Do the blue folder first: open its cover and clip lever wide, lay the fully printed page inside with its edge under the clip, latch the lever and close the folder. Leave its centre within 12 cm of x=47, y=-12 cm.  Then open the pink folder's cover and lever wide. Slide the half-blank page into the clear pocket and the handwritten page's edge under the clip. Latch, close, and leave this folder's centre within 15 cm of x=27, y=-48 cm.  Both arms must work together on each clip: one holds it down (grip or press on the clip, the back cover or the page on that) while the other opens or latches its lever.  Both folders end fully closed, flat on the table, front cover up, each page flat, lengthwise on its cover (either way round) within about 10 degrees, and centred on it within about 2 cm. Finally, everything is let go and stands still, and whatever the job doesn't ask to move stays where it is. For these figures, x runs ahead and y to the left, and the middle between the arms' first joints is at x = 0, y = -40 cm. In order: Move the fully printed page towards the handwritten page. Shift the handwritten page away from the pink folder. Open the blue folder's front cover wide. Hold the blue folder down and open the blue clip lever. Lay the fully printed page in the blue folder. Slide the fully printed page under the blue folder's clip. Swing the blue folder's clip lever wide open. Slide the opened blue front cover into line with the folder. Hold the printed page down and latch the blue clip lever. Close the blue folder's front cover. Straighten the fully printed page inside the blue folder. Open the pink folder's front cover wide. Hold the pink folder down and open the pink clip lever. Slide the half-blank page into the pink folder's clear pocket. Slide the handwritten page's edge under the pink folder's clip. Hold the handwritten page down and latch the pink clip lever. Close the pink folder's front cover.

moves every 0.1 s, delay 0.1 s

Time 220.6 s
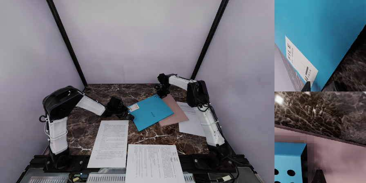C541 R554664418490599514590503543000 L483666385551568552453573450031

R496492495 L501496503
R496494497 L501497502
R497499498 L501497502
R500503498 L501497502
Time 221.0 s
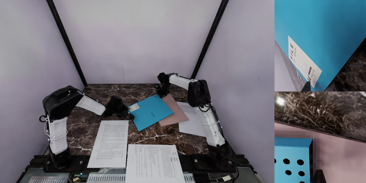C541 R553661417489598515590504543000 L483666385551568553454573450031

R501504499 L501497501
R501503500 L501497501
R501502500 L500497501
L500497501
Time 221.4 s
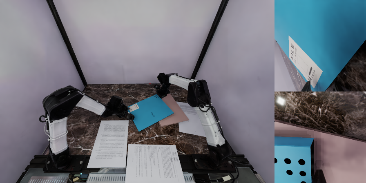C541 R553661416489598515590504543000 L483666385551568553454573450031

L501497501
L500497501
L500498501
L500498501
L500498501
L500498501
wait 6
L502500501
L505501503
R499501499 L507503504
R497501498 L508506504
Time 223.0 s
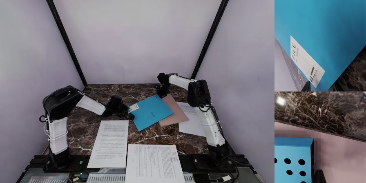C541 R553661416489598515590504543000 L484665386551567554454574451031

R495501497 L508510502
R493501496 L510510502
R493501497 L508509500499500501494
R493500497 L506508498499500501494
